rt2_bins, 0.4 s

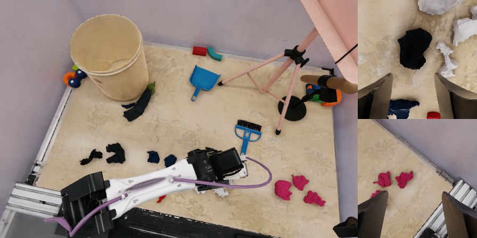R 117 -437 242, 58 -68 -46, -76 -65 0, 73. L 207 -64 49, 9 -27 -96, -94 -33 0, 56. Camera 147 10 755, 32 6 -94, 19 -98 0

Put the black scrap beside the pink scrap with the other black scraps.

0 128 128 128 128 128 128 47 128 128 106 127 129 128 109
